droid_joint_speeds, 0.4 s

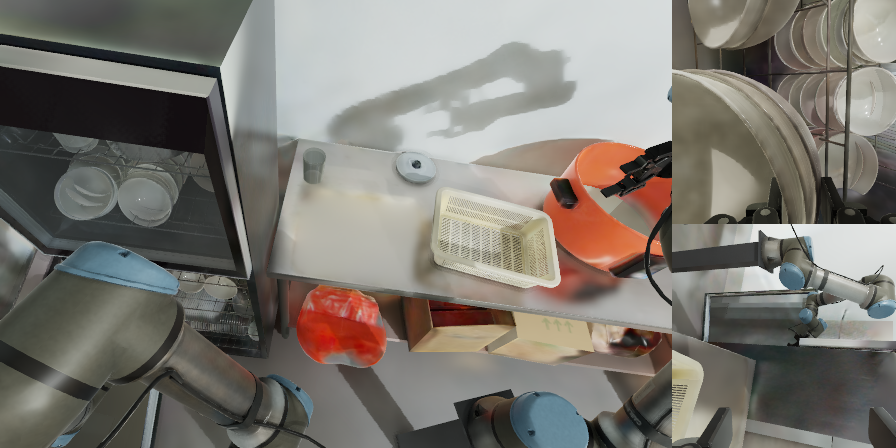R joints -129 -122 -48 -163 133 109, 401 -567 425, -9 94 -33, -3 33 94, 88. L joints -36 -120 -129 1 45 -209, 565 528 38, 72 -22 -66, -63 20 -75, 27. Camera 46 195 939, 53 -20 -82, -21 -97 10

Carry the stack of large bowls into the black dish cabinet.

[0.00, 0.00, 0.00, 0.00, 0.00, 0.00, 0.00, 0.10, -0.30, -0.02, 0.61, -0.44, -0.20, 0.43]
